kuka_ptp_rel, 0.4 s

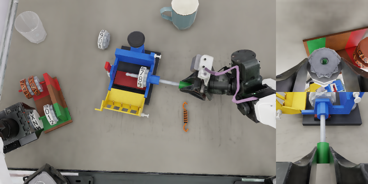R joints 20 91 38 20 -51 -29, 299 -63 81, 21 92 -34, 98 -22 1, 22. L joints 41 62 37 -50 9 -76, 188 387 67, 28 5 -96, 86 43 27, 62. Camera 14 6 891, 31 8 -95, 3 -100 -7

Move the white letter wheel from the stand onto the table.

R: GRIP(17.9)
L: PTP_REL {A1 10.10, A2 4.66, A3 3.51, A4 -0.91, A5 2.27, A6 10.42}
L: GRIP(50.8)
